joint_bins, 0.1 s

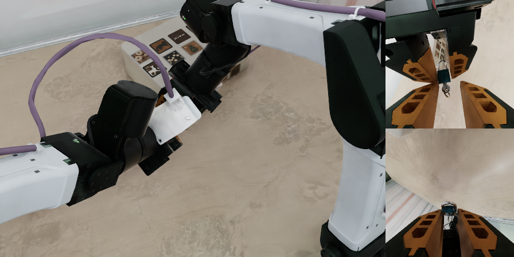R joints 15 102 78 -55 -37 67, 329 -118 122, 0 62 -78, -75 -51 -41, 22. L joints -56 105 68 -2 -10 27, 307 -101 122, 57 -55 -62, -82 -35 -44, 34. Camera -120 -12 697, 57 -19 -80, -33 -94 -1

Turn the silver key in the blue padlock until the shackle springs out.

130 131 129 123 132 129 33 128 123 124 128 127 127 94
